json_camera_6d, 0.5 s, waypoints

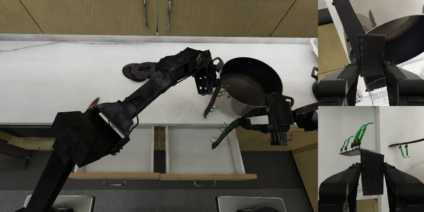R 290 53 539, -50 18 84, 2 -97 22, 27. L 207 -92 603, 54 19 82, 2 -98 22, 27. Camera 766, 1 -46 -89
{"right": {"position": [0.290, 0.053, 0.539], "rotation": [-0.864, -0.126, -0.487, 0.017, -0.975, 0.222], "gripper": 0.027}, "left": {"position": [0.207, -0.092, 0.603], "rotation": [-0.841, 0.106, 0.530, 0.015, -0.976, 0.218], "gripper": 0.027}}

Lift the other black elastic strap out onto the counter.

{"right": {"position": [0.290, 0.054, 0.539], "rotation": [-0.864, -0.125, -0.487, 0.018, -0.975, 0.220], "gripper": 0.015}, "left": {"position": [0.209, -0.096, 0.594], "rotation": [-0.835, 0.101, 0.541, 0.013, -0.979, 0.204], "gripper": 0.015}}
